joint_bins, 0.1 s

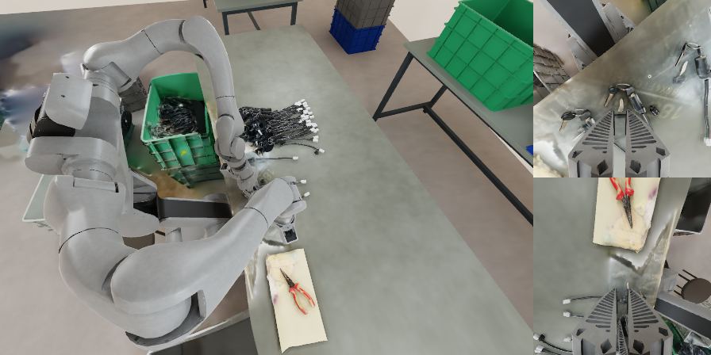R joints 67 -58 -155 -120 -136 29 -48, 416 -239 127, -2 17 -98, -100 -7 0, 22. L joints -38 9 129 -112 25 -15 -46, 391 -54 33, 21 -8 -97, 58 82 5, 24. Camera 302 -506 949, 15 49 -86, 96 -29 1

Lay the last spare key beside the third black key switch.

128 128 128 128 128 128 128 48 129 128 128 129 129 128 128 0
